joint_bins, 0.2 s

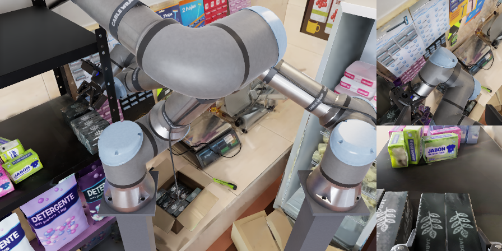R joints -27 -158 -47 -41 140 -60, 355 539 719, -56 59 -59, 72 69 1, 70. L joints -44 -54 -111 -85 70 41, 379 368 1082, 48 -1 -88, 1 -100 2, 87. Camera -580 132 1423, 76 0 -64, -1 -100 0

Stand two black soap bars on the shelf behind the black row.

128 128 128 128 128 128 88 128 128 128 128 128 128 254
